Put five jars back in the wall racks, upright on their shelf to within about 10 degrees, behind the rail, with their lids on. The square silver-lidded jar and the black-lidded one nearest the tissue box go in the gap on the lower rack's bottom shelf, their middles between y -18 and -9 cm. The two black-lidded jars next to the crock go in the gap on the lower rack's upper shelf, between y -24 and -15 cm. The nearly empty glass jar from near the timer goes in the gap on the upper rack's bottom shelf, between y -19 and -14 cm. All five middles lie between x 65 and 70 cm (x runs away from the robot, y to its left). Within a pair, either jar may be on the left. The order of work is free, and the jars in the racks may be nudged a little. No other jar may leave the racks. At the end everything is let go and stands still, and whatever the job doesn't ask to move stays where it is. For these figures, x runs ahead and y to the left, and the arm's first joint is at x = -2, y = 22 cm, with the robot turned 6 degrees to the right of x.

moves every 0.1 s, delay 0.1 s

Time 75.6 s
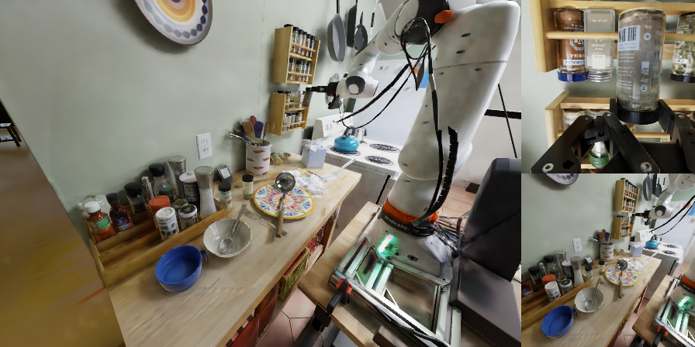C527 R571502538425504566434501425049e610458385

hold
hold
hold
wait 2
R505490493503500504490
R510480486507500508490
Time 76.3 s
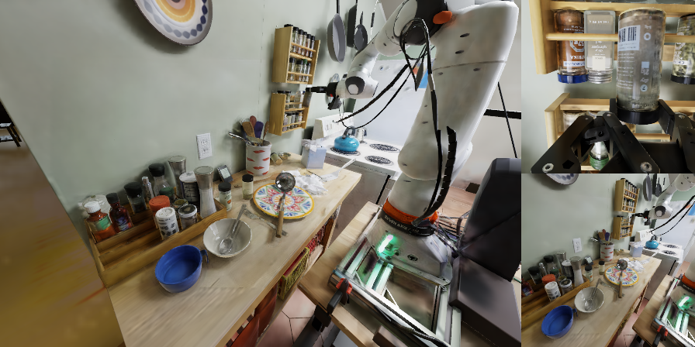C527 R571502538425504566434501425049e610458385

R510472488512500512490
R508468490514500515490
R496472499515500517490
R485478509515499517490
R476493515512499513490
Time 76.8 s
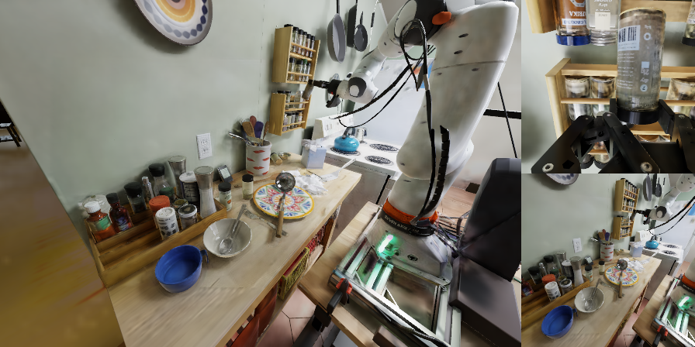C527 R572490538426480564434502425049e610458386

R472505519508499509490
R474512517505499505490
R479514513503500503490
R484518509501500500490
R488521507499500498490
